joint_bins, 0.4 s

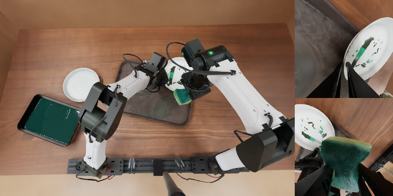R joints 21 99 87 -79 0 86, 289 -139 163, -2 0 -100, -91 -42 2, 46. L joints -32 122 81 -21 11 -52, 401 -44 28, 26 -41 -87, 23 -85 47, 14. Camera 61 32 794, 31 1 -95, -2 -100 -1

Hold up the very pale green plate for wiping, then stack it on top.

128 128 128 128 128 128 111 128 120 136 116 128 128 0
